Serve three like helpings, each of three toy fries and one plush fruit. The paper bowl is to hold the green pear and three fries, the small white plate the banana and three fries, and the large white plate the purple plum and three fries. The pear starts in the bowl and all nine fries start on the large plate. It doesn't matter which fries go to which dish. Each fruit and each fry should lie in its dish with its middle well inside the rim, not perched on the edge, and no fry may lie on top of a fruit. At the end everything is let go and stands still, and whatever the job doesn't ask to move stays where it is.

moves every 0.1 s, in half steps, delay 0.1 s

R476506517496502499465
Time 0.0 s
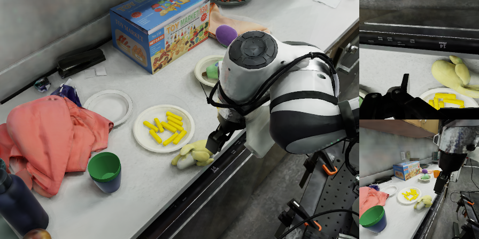C550 R533668378501596526434520428088e640559337

R453512536492504502465
R434518550489504502467
R418522563486506500477
R409526569484504499487
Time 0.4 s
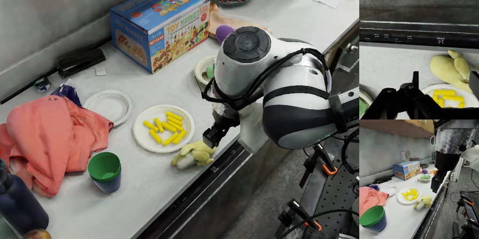C550 R529669381500597524432517429061e637559340

R407526567484504499500
R405528571486502500500
R405528571487502498500
R407526567487502498500
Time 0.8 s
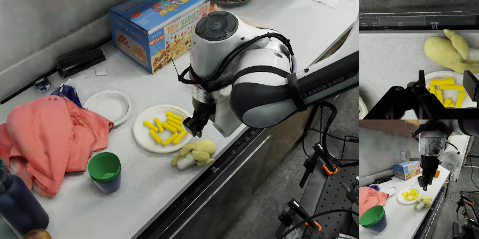C550 R518672389500599516429512430052e624559349

R406524569487502498500
R406524569487502498500
R412522568487502498500
R414522569485502497500
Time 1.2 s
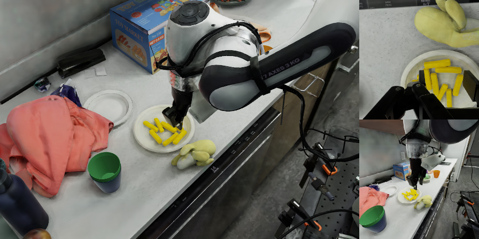C550 R506676397499599510428506431052e613562359

R415522568485502497500
R420520564485502497500
R437516546486502495500
R444514539489502495500
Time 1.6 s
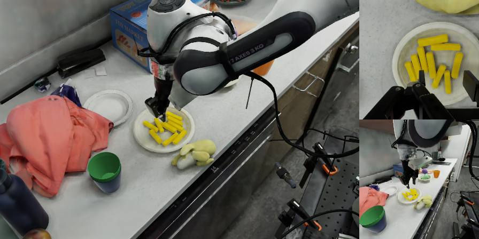C550 R495679407498600505426502432052e603568368

R451510532491500496500
R455506530492500497500
R461506529495500497500
R467504526495498497500
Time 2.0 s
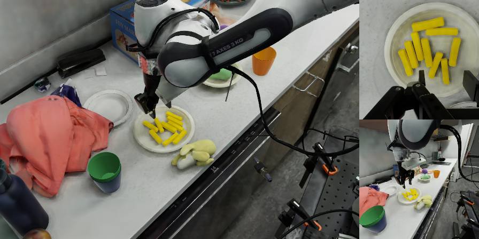C550 R489681410498600502426500433052e597572373

R474504523495498497500
R478502521
R478502521
R479502520
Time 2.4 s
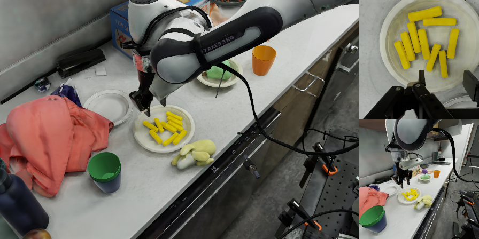C550 R486682412498600501425499433052e595575375

R482502519
R486502517
R491500513
R495498511
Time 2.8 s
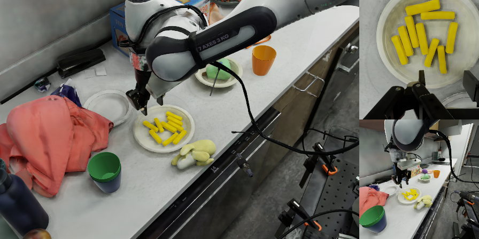C550 R484682414498600500425498433052e593576377

R496498509
R497498508
R497498508
R497498508
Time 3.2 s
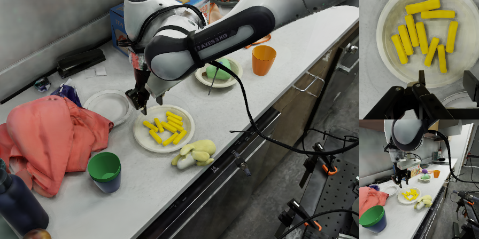C550 R484682414499600500426499433052e593577377

R495500507
R498500503
hold
hold
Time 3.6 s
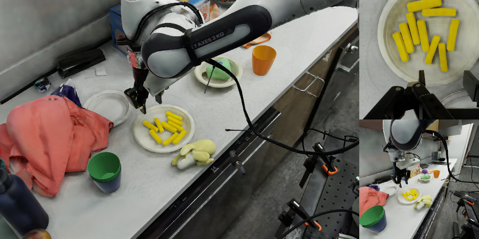C550 R483682415500600500426499433052e592578377

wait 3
R502528501
R503552502
R502558501
R500564500499502502500
